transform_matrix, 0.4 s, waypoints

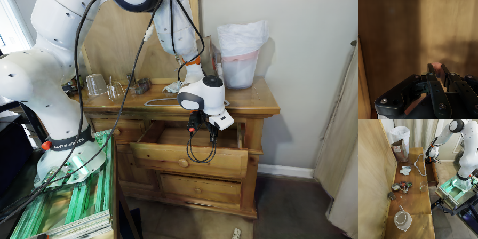R 542 45 -154, 15 28 -95, 53 79 32, 15. Camera 208 -583 347, 24 85 -46, 94 -32 -11
matrix: -0.836 0.527 0.153 0.542 0.547 0.788 0.282 0.045 0.028 0.320 -0.947 -0.154; gripper: 0.015

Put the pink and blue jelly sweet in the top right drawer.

matrix: -0.838 0.516 0.178 0.570 0.546 0.792 0.275 0.057 0.001 0.328 -0.945 -0.207; gripper: 0.000
